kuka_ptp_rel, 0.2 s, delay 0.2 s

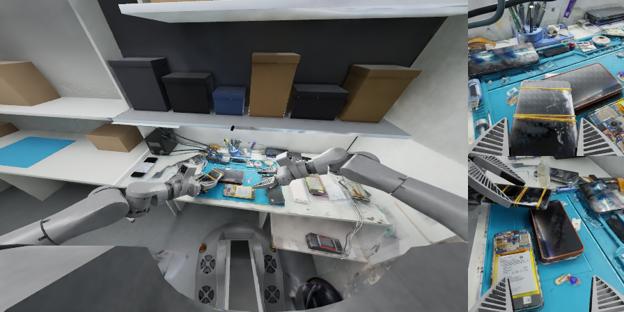R joints -68 -65 -20 -115 34 -26 44, 315 -96 56, 26 73 -63, 94 -34 0, 90. L joints 102 67 0 -135 -56 29 9, 321 158 48, 67 -42 -61, -55 -84 -3, 77. Base. Camera -108 25 590, 75 0 -66, 0 -100 -1

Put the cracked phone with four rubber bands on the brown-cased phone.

R: GRIP(90.8)
L: PTP_REL {A1 -8.20, A2 -3.62, A3 7.05, A4 0.94, A5 1.85, A6 3.23, A7 0.32}
L: GRIP(63.0)
